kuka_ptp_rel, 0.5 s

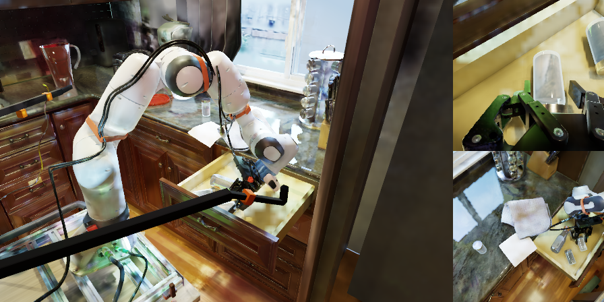R joints -20 36 -1 -111 6 105 2, 387 -132 -125, -60 33 -73, 48 88 0, 58. Camera -223 -762 639, 59 62 -51, 73 -69 0

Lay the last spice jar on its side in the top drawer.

PTP_REL {A1 0.38, A2 -7.36, A3 -0.03, A4 -1.22, A5 -0.41, A6 -4.96, A7 1.19}
GRIP(59.8)
